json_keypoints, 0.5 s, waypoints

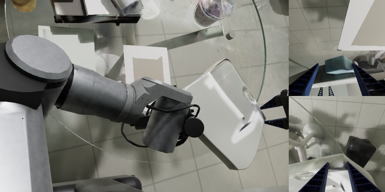R 216 -494 72, -1 17 -98, -97 -24 -4, 44. L 239 -177 54, 15 -50 -85, 98 15 8, 81. Camera 147 195 720, 19 -37 -91, -8 -93 36
{"right": {"points": [217.0, -515.0, 190.2, 247.2, -486.6, 73.1, 185.2, -502.1, 70.8]}, "left": {"points": [221.6, -116.9, 156.1, 288.8, -169.0, 57.7, 189.8, -184.5, 49.6]}}

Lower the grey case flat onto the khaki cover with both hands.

{"right": {"points": [226.6, -452.9, 192.3, 260.4, -425.3, 76.3, 199.5, -433.4, 73.0]}, "left": {"points": [275.6, -84.3, 171.4, 333.3, -142.0, 71.1, 237.3, -143.0, 62.7]}}
